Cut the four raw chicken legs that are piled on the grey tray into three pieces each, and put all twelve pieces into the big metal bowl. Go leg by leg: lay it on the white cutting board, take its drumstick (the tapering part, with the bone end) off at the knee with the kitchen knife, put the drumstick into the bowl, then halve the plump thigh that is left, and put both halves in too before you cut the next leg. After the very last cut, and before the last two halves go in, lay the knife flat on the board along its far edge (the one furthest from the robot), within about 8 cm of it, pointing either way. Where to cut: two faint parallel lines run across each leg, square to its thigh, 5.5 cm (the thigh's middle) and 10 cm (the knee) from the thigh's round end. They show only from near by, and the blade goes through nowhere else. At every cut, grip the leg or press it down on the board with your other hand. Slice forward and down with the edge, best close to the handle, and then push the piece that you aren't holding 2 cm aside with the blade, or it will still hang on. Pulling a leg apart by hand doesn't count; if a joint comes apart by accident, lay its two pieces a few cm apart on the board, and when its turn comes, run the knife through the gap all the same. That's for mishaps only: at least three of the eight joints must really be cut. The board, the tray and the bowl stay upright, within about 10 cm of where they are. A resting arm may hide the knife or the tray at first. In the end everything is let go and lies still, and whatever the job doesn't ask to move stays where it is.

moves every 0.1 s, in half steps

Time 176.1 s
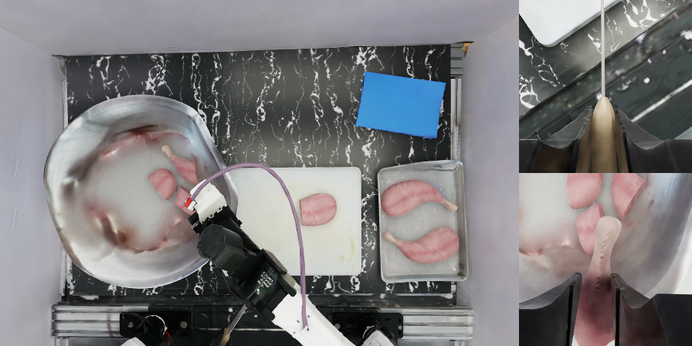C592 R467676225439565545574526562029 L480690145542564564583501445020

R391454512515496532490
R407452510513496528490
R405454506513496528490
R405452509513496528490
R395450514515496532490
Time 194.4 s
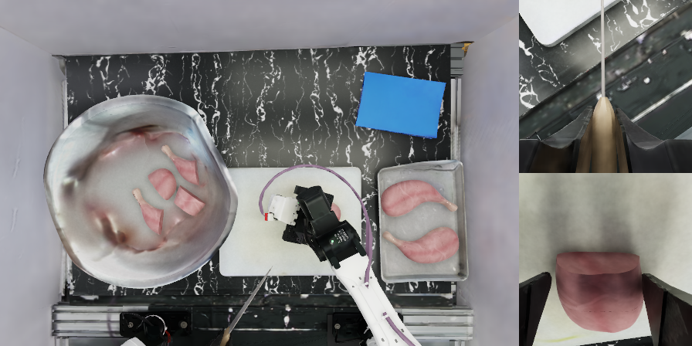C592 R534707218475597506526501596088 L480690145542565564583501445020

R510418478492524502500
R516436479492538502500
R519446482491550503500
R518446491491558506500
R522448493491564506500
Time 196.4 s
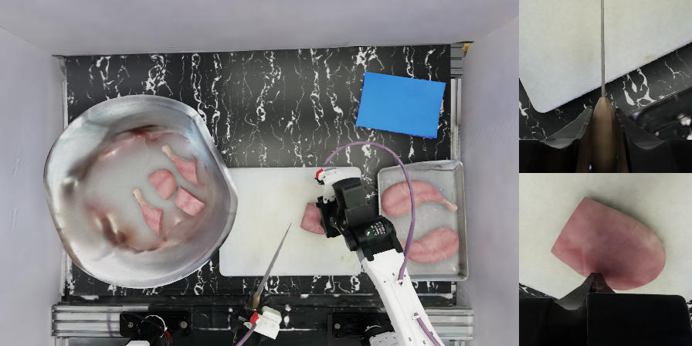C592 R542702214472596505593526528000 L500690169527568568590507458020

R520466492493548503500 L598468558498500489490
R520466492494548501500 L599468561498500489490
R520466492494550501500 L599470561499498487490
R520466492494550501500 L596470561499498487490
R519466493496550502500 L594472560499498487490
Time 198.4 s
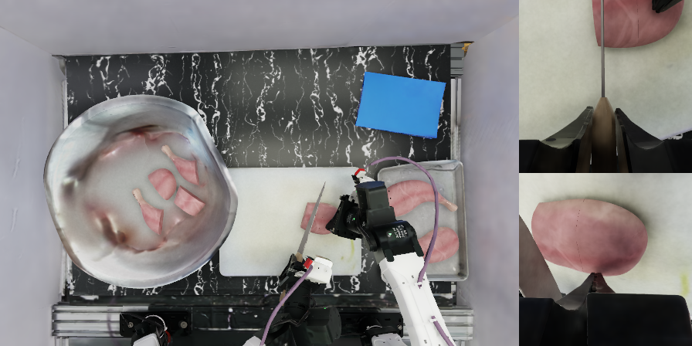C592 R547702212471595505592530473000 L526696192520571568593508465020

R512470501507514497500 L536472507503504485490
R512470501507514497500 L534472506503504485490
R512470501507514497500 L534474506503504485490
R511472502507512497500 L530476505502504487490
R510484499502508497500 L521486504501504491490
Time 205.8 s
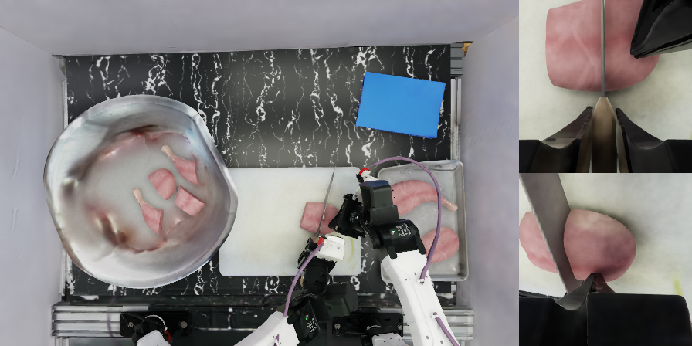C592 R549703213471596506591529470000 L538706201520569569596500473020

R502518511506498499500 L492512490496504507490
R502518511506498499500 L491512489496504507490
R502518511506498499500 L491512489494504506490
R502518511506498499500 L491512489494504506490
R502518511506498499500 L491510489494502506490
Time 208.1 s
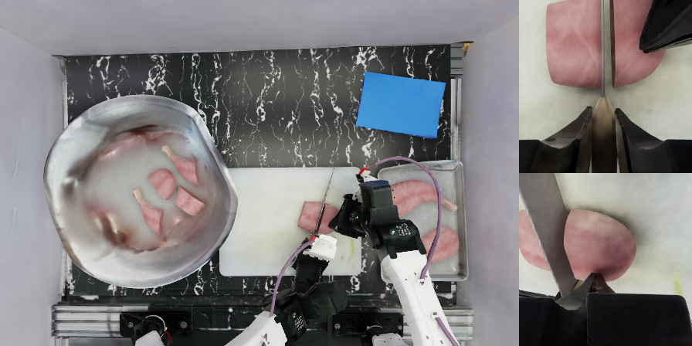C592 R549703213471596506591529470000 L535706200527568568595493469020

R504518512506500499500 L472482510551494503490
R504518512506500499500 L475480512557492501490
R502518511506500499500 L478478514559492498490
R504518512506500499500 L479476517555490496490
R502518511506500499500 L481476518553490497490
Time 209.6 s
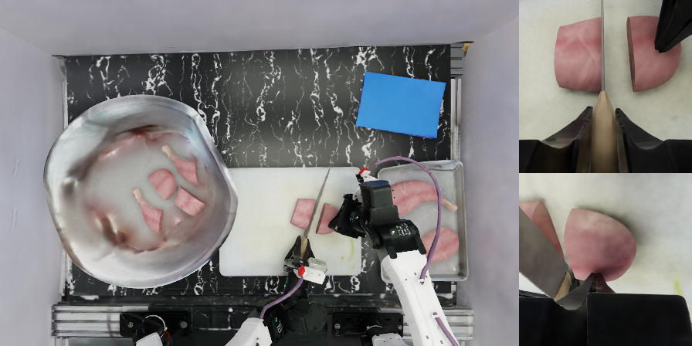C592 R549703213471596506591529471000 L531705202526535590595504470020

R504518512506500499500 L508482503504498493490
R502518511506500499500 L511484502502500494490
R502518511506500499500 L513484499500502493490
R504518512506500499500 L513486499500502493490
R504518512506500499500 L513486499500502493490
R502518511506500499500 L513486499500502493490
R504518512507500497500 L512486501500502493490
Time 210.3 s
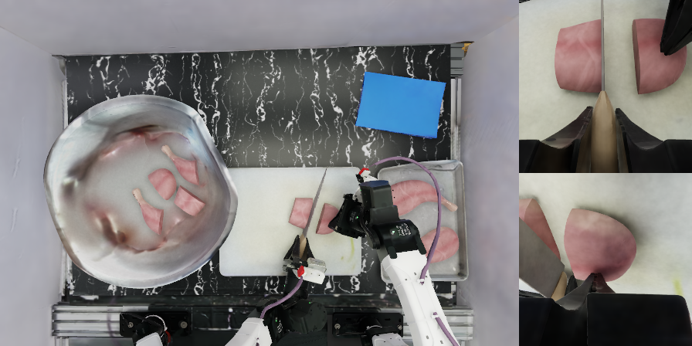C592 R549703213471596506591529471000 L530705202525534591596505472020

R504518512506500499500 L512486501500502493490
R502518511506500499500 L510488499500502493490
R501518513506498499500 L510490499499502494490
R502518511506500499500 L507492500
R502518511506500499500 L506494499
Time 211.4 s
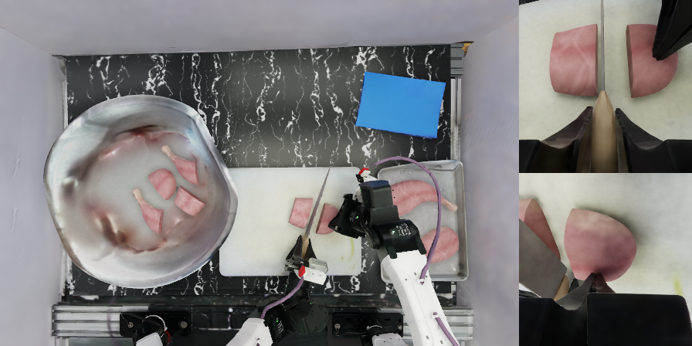C592 R549703213471596506591529471000 L531704202526534590596503471020

R502518511506500499500
R502518511506500499500
R502506511506500499500 L503476492
R502496511506500499500 L508454484
R504490512506500499500 L500432467
R502484511506500499500 L494414455
R504480512506500499500 L482410445
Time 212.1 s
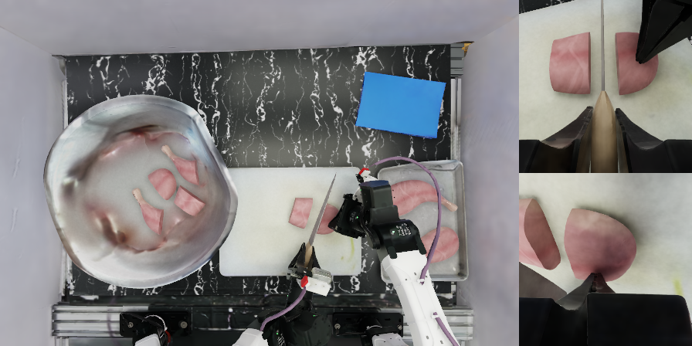C592 R549703213471596506591529470000 L533695197530534589595500468020

R504480512507500497500 L478440461502494504490
R504480512507500497500 L465462458503492507490
R503480514506500499500 L454482450503490509490
R501480513506498499500 L444488432501490513490
R501480513506498499500 L447492443502492511490
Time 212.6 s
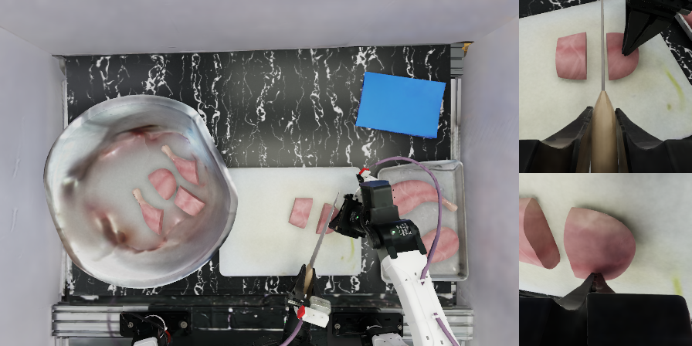C592 R549703213471596505591529470000 L531684186532533589594497467020

R503482514513500492540 L433502446500494514490
R503484514519500486540 L417518452498496518490
R503486509523500479540 L403528448496498521490
R499486509521502483540 L417524459497496519490
R499490504522502481540 L420524454495500518490
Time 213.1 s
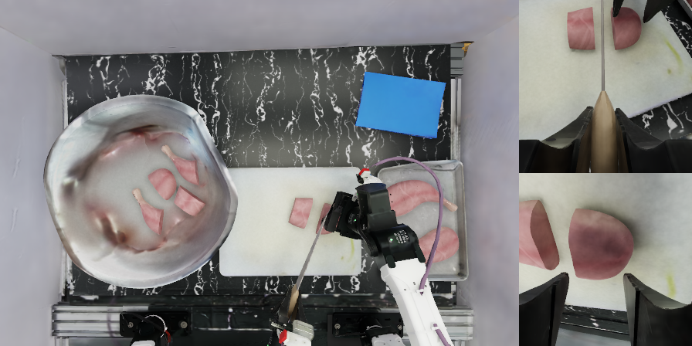C592 R550701214479597512594523474065 L522682175535538586593496464020

R503496507523506479529 L415528458494502520490
R505500503525506476506 L399540453491506525490
R503496507523506479500 L413536461493506524490
R504494512526508479500 L418536458490508522490
R506494516527508477500 L416542456489508524490
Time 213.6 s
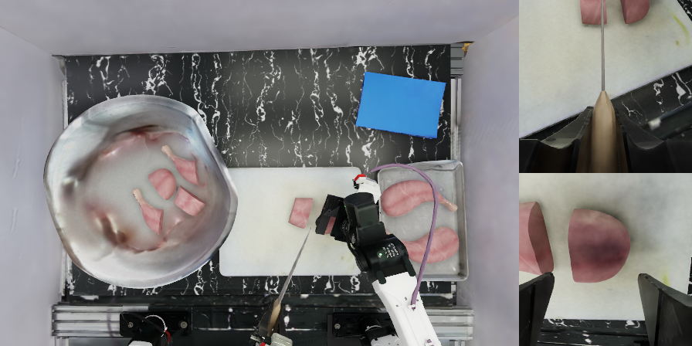C592 R550701214492597522596513477082 L510682167538543582592496460020

R507496512528508476500 L406550447487512527490
R505494511525508481500 L418544458491510525490
R506492513527508482500 L415542458491510525490
R507492514527508482500 L412544459491508525490
R507494514528508480500 L401548451488510528490
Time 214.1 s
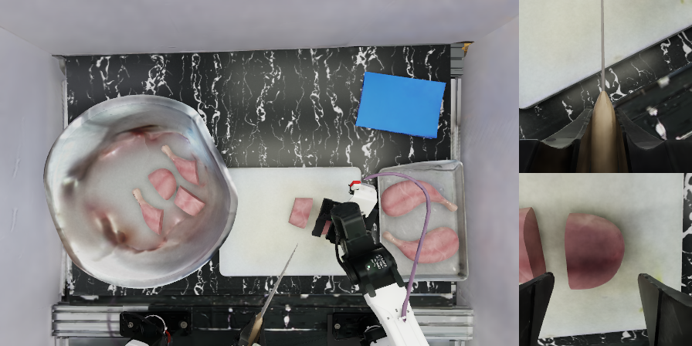C592 R550701214504595531597503478082 L499684157543551574588494453020

R506494513525508483500 L413544461491508528490
R506506513519508489500 L409544464491508528490
R507518514516508494500 L406546464493508529490
R507524512513508499500 L404548463493510529490
R502534511510506499500 L414542470496508528490
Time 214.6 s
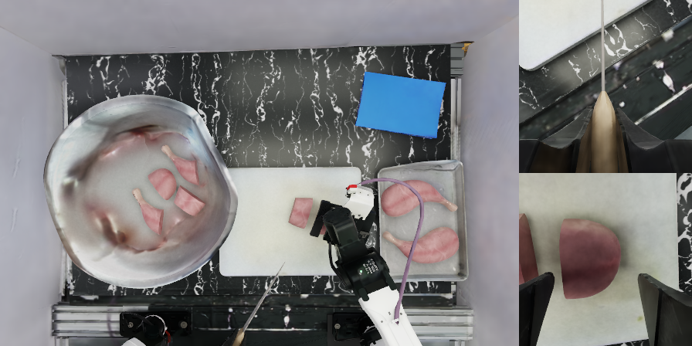C592 R551703214510593536597499477082 L488686146548559565583492445020

R499540512510506499500 L425540484498504528490
R499540512510506499500 L440538496504500527490
R501544510508506498500 L451536506508500524490
R499538509507506500500 L461532512509498523490
R498530511507504500500 L467528514510498521490
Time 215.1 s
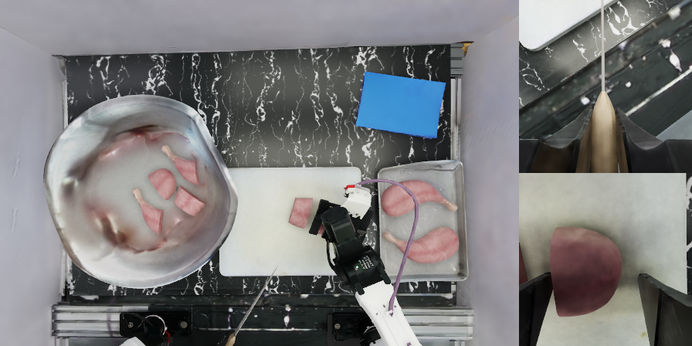C592 R551709214510592538597499476082 L483687144547563562583492445020

R498522511507504500500 L470526513510498521490
R499516509507504500500 L471526515510500521490
R500514507506504499460 L474524514511500519490
R501512503504504498460 L481520511509500516490
R502512501504504498460 L488510507506500509490
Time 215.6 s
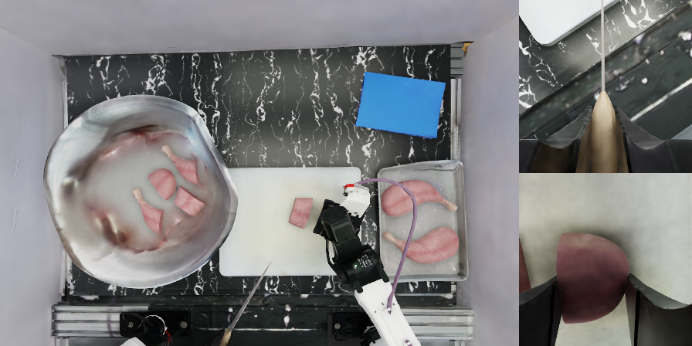C592 R551710215509592539597500476054 L480690145542565564584500445020

R502512501504504498460 L497502505
R502512501504504498460
R502512501503504499460 L502496501
R502490501502498501490 L503496502
R499466502502494504490 L503496502
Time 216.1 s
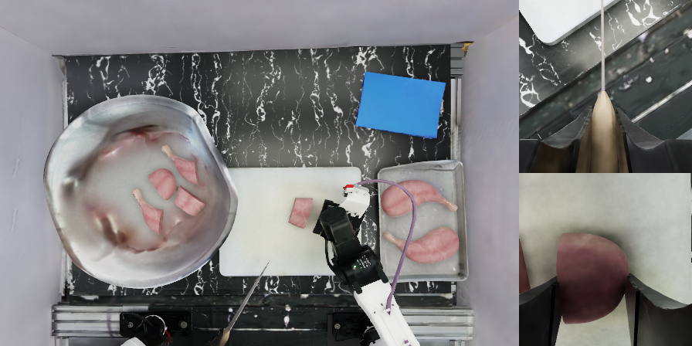C592 R551710215510591540597500476054 L479691145541565564583502445020

R487440501504486505490 L503496502
R476412501506480509490 L503496502
R467388502507474512490 L502496501
R438386510512470515490 L502496501
R419400506511468517490 L502496501
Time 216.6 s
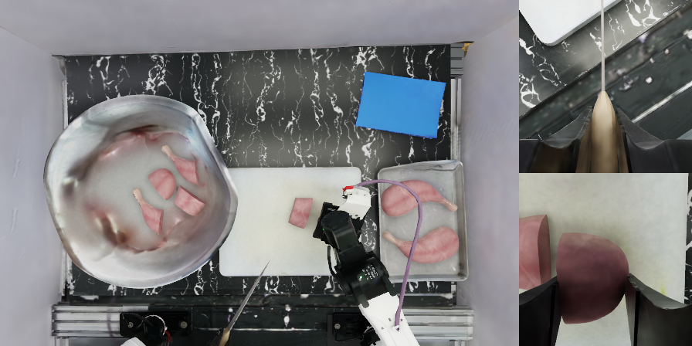C592 R547699216504590543599503484054 L479690145541565564584502445020

R404422496507468514490 L502496501
R425442494504474512490
R427444497504478512490
R422446501504478512490
R408442501506476513490
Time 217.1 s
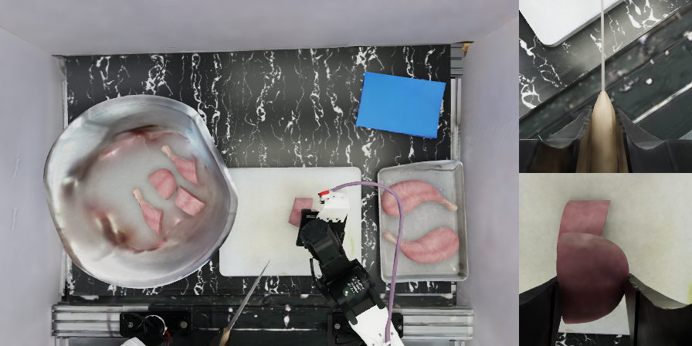C592 R533692215494589545600508498054 L479690145541564565584502445020

R418450504504478512490
R420452502503480514490
R421452503503480514490
R408446501504478515490
R419450499504480515490
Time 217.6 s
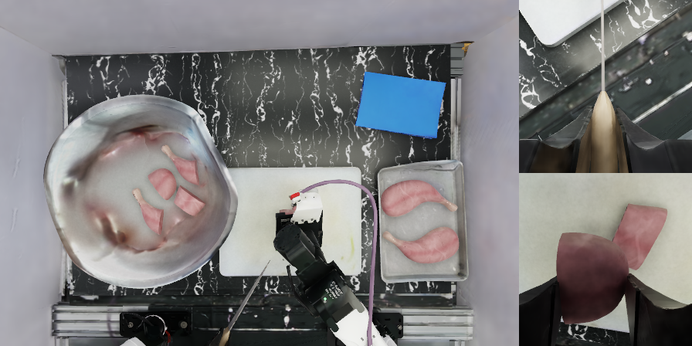C592 R518688215485587546599512511054 L479690145541564565584501445020

R417448498504480515490
R418448501504480515490
R405442502504476515490
R418448501504480515490
R417450498504478515490
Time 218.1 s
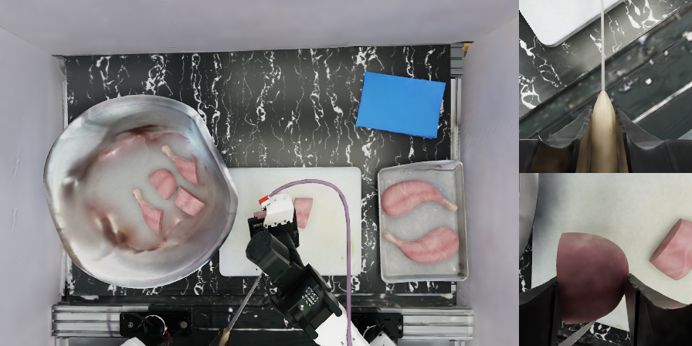C592 R504683215475585546596516522054 L479690145541564565584501445020

R417454498504478515490
R402452500506474516490
R415456499506476513490
R415458499506476513490
R413460500507474514490
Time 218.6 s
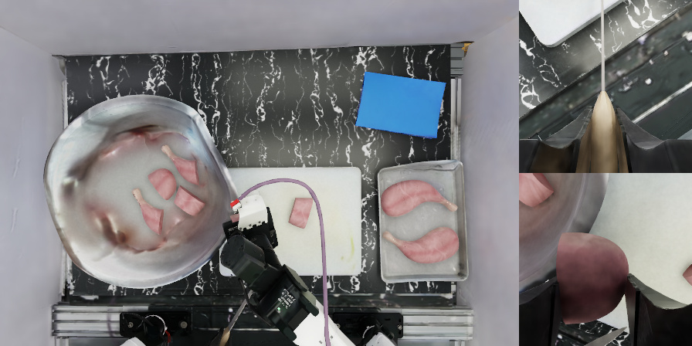C592 R490681215468583544593519531054 L479690145542564565584501445020

R399460500508472517490
R416464497506474516490
R410466498508474517490
R404464504509474518490
R389462508512472522490
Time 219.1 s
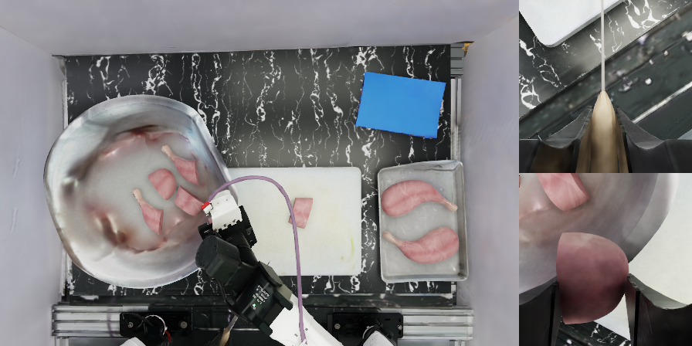C592 R477682214461582541588522541054 L479690145542564565584501445020

R403460505510474521490
R403462501510474521490
R402458503510474521490
R387456507513470523490
R405458502510474521490
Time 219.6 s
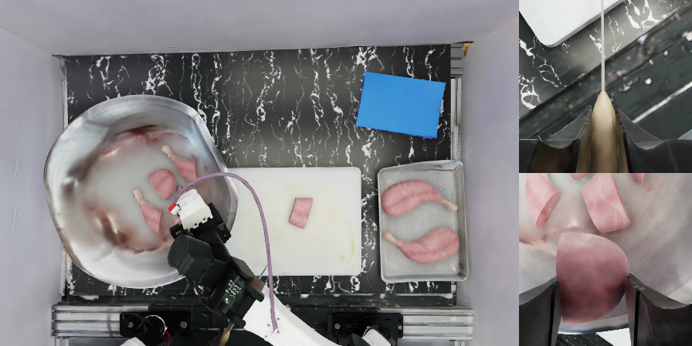C592 R461683215452579539582525552054 L479690145542564565584501445020

R410476498509474518490
R415490499508474517490
R405498502509474518490
R421490503509478518490
R436502499506482516490
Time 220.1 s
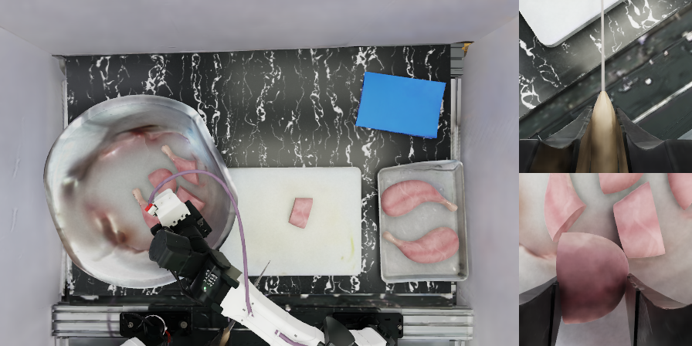C592 R449692214448578534577525559054 L479690145542564565584501445020

R450510500506486516490
R451516506506488516490
R455514506506490513490
R463528502503490509490
R469526499502490508490
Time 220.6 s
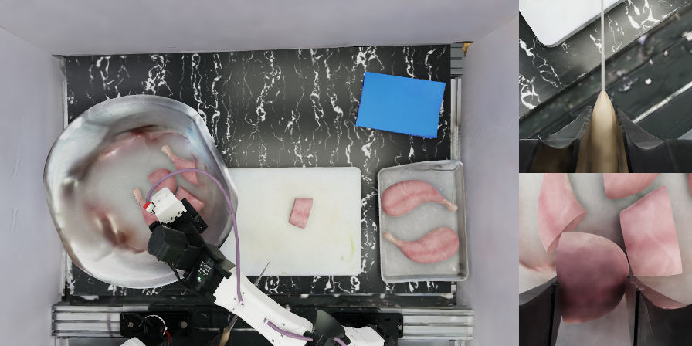C592 R445701214447578533575526560054 L479690145542564565584501445020

R471516500503490509490
R473508501503492509490
R476500501503492509490
R477498499503492509490
R478496497503492509490
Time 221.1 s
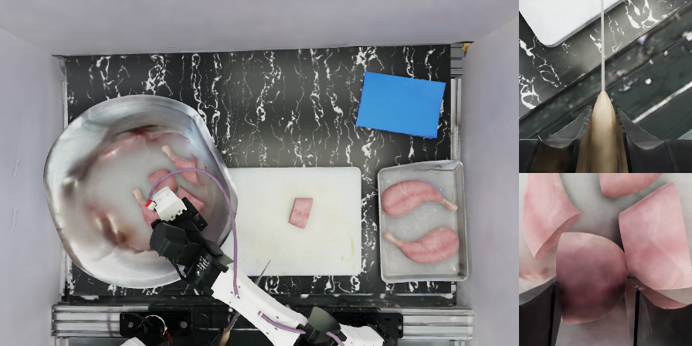C592 R444706214447578533575526561054 L479690145542564565584501445020

R479496498503492509490
R480498501502492508490
R480500501502492508490
R482502502502492508490
R483496503502492508490
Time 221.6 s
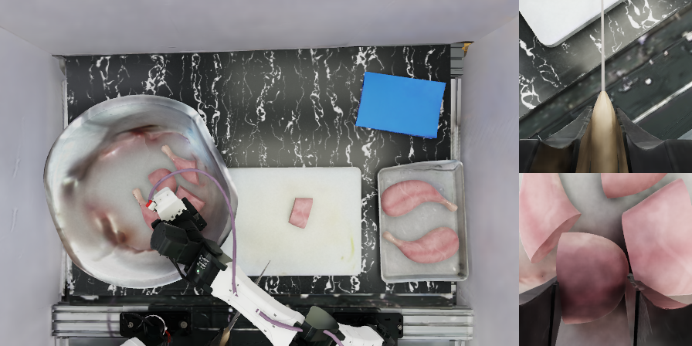C592 R443709214447578532575526561054 L479690145542564565584501445020

R486492503503492507490
R487492501501494506490
R487490501501494506490
R487490501501492506490
R487490501501494506490
R487490501501494506490
R489490502501494506490
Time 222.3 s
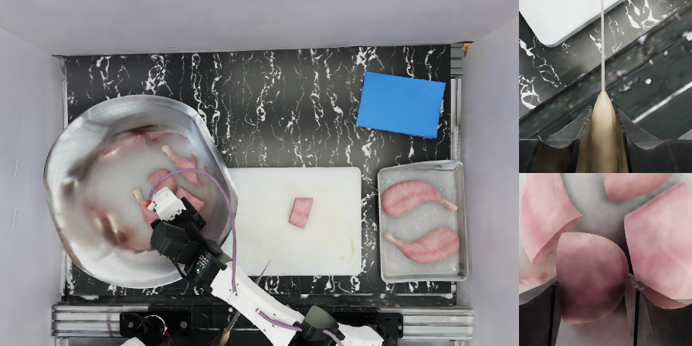C592 R443709214446578532574526562054 L479690145542564565584501445020

R492490502501496506490
R493490503
R494490501
R496490502
R496490502
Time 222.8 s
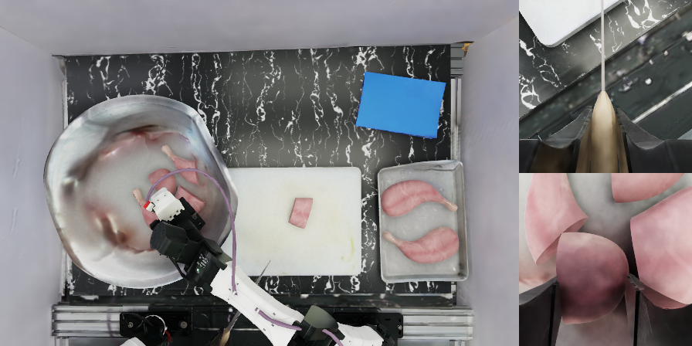C592 R442709213444577531572527564054 L479690145542564565584501445020

R498492503
R498492503
R498492503
R499492502
R499492502
R499492502
R501494503
R501494503
R502494501
R500494500
R500494500
R500494500
R500494500
R500494500
R500494500
R500496500
R500496500500500500517
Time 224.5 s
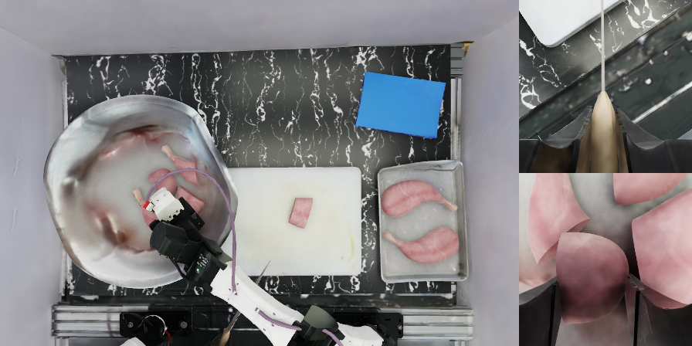C592 R441709214443576531572528564054 L479690145542564565584501445020

R500496500500500500517
R500496500500500500516
hold
hold
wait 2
R507478497
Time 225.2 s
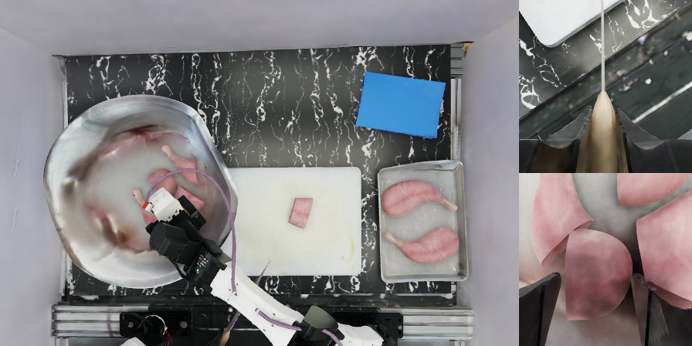C592 R441708213443576531571528564069 L479690145542564565584501445020

R511456495
R520416492498506496500
R526380486498510496500
R549362487494524491500
R577364486491534484500
